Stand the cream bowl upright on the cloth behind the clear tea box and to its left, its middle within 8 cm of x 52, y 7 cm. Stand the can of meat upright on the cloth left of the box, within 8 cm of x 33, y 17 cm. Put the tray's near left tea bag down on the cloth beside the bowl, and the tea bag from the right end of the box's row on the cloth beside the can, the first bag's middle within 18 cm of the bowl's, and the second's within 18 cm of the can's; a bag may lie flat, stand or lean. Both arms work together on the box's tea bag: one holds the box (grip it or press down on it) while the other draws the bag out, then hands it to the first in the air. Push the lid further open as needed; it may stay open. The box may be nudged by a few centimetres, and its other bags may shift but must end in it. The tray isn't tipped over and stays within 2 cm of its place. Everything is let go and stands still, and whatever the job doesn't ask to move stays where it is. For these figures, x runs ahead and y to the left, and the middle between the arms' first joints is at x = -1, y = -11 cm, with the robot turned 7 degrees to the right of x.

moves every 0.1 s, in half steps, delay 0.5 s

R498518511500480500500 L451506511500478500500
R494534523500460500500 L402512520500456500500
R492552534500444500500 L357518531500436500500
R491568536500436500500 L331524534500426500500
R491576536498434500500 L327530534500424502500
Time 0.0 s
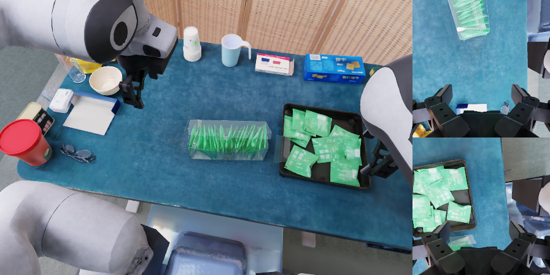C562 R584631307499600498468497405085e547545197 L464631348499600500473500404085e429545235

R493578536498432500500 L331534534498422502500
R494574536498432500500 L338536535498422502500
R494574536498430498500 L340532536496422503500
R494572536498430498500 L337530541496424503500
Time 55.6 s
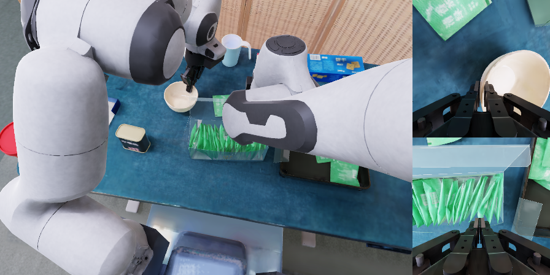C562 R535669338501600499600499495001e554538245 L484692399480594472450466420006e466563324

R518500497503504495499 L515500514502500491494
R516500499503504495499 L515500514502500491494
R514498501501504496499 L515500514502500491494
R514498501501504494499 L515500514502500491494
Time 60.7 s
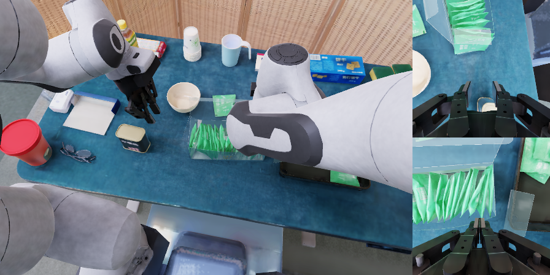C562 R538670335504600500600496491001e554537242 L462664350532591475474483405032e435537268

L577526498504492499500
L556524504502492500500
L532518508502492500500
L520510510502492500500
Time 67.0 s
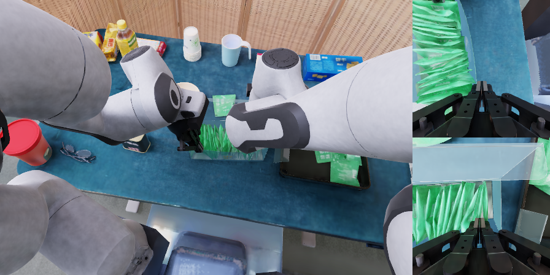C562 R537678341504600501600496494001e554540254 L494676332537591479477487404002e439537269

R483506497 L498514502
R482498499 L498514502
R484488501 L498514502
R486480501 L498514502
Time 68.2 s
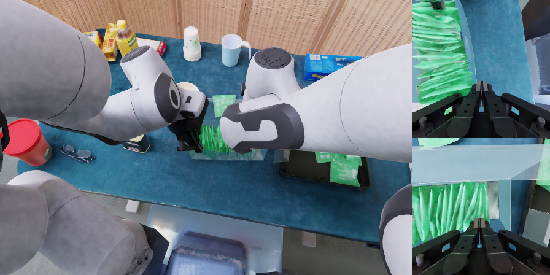C562 R533678341504600501600496493001e554540254 L494676332537590479476487404002e439537269

R511484494 L498514502
R509484492 L498514502
R507484493 L498514502
R507484493 L498514502
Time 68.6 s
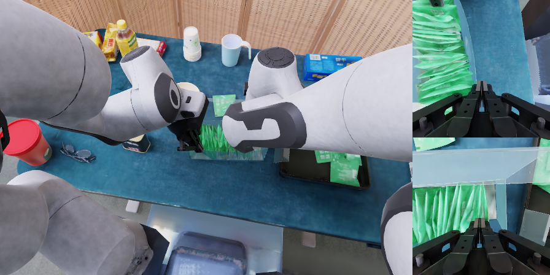C562 R535678342504600501600496491001e554540254 L494676332537590479476487404002e439537269

R507484495 L498514502
R504486497 L498514502
R500490498 L498514502
R498494498 L498514502
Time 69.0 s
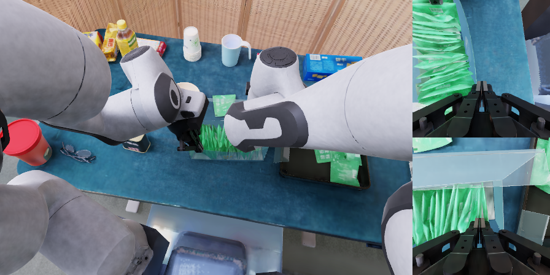C562 R536678342504600501600496491001e554540254 L494676332537590479476487404002e439537269

L498514502
L498514502
R498504498 L498514502
R498504498 L498514502
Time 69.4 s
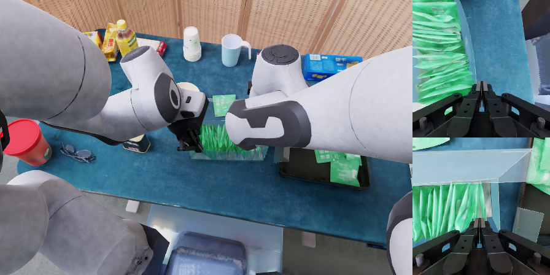C562 R537676341505600500600495492001e554540253 L494676332537590479476487404002e439537269

R498504500 L498514502
R498504500 L498514502
R498504500 L498514502
L498514502
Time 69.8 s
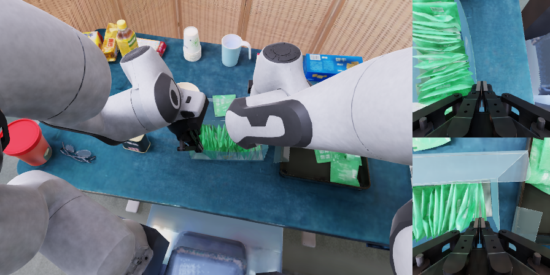C562 R537675341504600500600496492001e554539252 L494676332537590479476487404002e439537269

L498514502
L498514502
L498514502
L498514502
L498514502
L498514502
L498514502
L498514502
R486504503 L498514502
R476508501 L498514502
R476514501 L498514502
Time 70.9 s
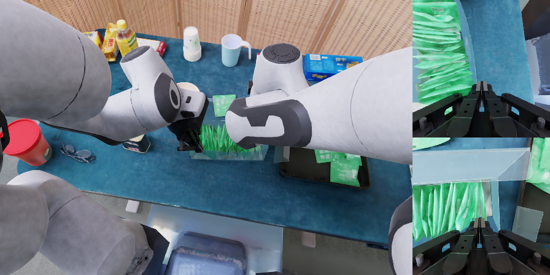C562 R537676341504600499600496492001e554540252 L494676332537590479476487404002e439537269

R480518502 L498514502
R488518502 L498514502
R493518503 L498514502
R494514503 L498514502
R496508503 L498514502
R491506504 L498514502
R482506503 L498514502
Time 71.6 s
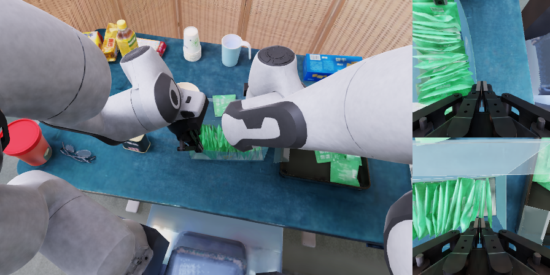C562 R535677340504600499600496494001e554540253 L494676332537590479476487404002e439537269

R476508502 L498514502
R472508501 L498514502
R470510502 L498514502
R472512503 L498514502
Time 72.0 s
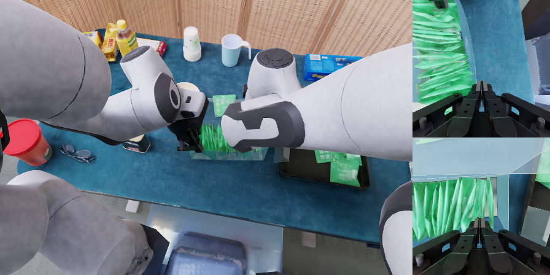C562 R535679340504600498600496493001e554540254 L494676332537590479476487404002e439537269

R472514503 L498514502
R472516503 L498514502
R478516504 L498514502
R486516503 L498514502
